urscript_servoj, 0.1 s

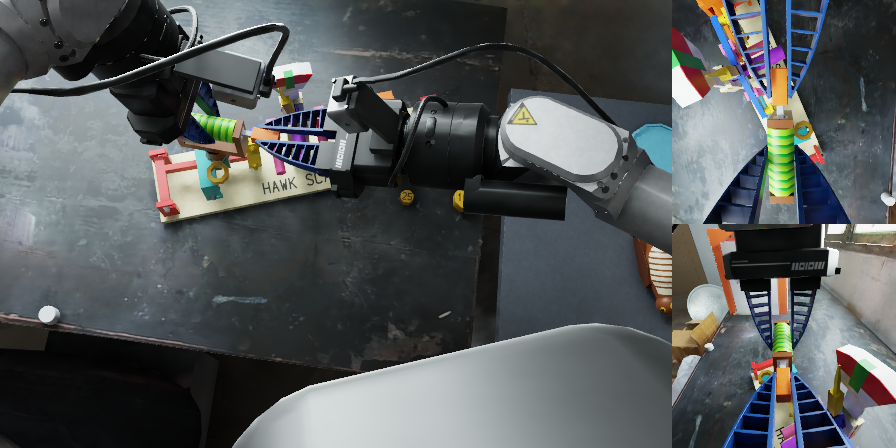R joints -35 -47 47 -88 46 -24 0, 446 6 161, 39 89 -25, 91 -41 -1, 14. L joints -96 33 -95 -44 -56 -73 -1, 476 73 163, -12 -23 -97, -91 41 1, 24. Camera 126 7 869, 28 -7 -96, -23 -97 0
servoj([-0.6133, -0.8122, 0.8232, -1.5345, 0.7953, -0.4269, -0.0032]) # right
rq_move(221) # right
servoj([-1.6775, 0.5845, -1.6606, -0.7728, -0.9735, -1.2817, -0.0212]) # left
rq_move(195) # left

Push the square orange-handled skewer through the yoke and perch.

servoj([-0.6312, -0.7986, 0.8375, -1.5249, 0.8024, -0.4148, 0.0059]) # right
rq_move(255) # right
rq_move(255) # left
